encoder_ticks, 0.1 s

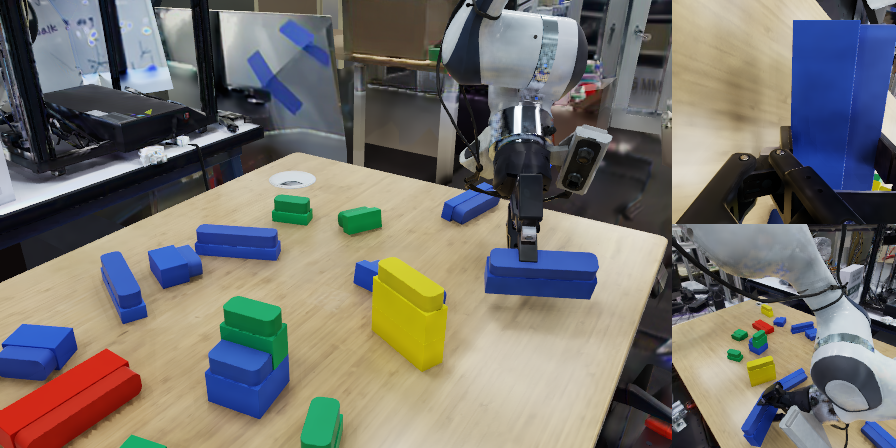R joints -30 25 -5 -122 17 95 -80, 316 -143 67, -47 64 -61, -32 52 79, 57. Camera 44 475 432, 63 -64 -44, -72 -70 0
1709,2329,1987,661,2247,3131,1142,57

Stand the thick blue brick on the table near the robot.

1694,2372,1992,665,2273,3134,1106,18
